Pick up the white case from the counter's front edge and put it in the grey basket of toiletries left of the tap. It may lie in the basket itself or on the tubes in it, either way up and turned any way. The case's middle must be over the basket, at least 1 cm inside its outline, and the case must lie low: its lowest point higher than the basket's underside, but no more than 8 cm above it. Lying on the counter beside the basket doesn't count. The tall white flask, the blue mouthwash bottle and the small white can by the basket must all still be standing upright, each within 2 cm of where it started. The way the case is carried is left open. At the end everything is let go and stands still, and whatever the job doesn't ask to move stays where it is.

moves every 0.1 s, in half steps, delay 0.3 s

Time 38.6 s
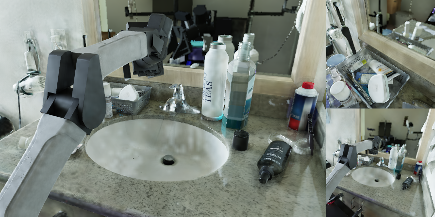C525 R475566457464539585592501539074

R500504502
R500506502
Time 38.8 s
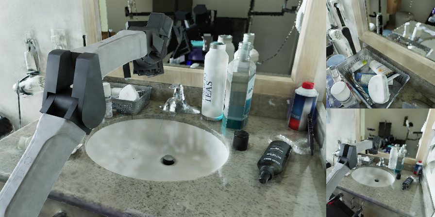C525 R475566457464539585592501539074

R500506502
R500506502
R500506500
R500506500
R500506500
R500506500
R498506500
R500504500
R498504500
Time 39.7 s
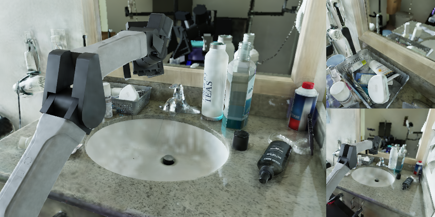C525 R475566457464539585592501539074

done
